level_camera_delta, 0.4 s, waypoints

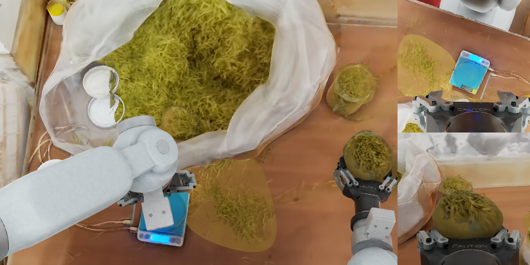R 360 1140 298, 15 44 88, 99 0 -17, 84. L -78 1045 189, 0 100 0, -97 0 -24, 101. Camera 1250, 0 96 29, 100 0 0

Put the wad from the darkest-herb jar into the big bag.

R390486438501444500489 L500500500500500500501
